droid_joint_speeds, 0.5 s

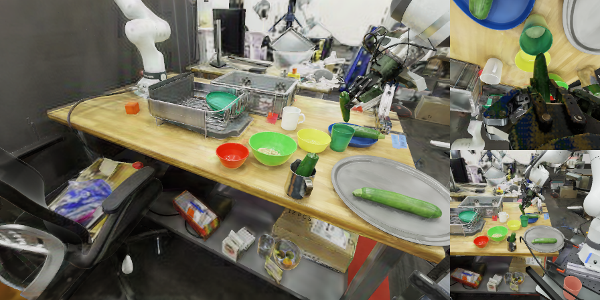R joints -34 31 10 -110 45 135 -119, 618 -167 183, 29 48 -83, -85 52 1, 28. Camera 186 519 444, 74 -39 -55, -45 -89 2

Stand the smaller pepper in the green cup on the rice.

[0.00, 0.01, 0.00, 0.01, 0.00, 0.00, -0.01, 0.67]
